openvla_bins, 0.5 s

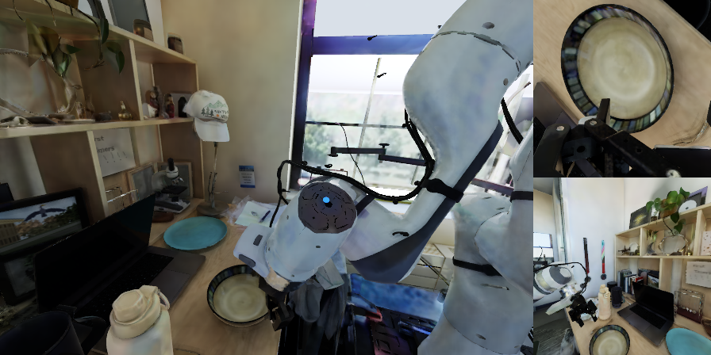R -10 267 487, -23 68 70, 33 73 -60, 88. Camera 546, 4 -95 -31

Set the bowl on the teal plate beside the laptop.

123 159 144 128 127 128 171
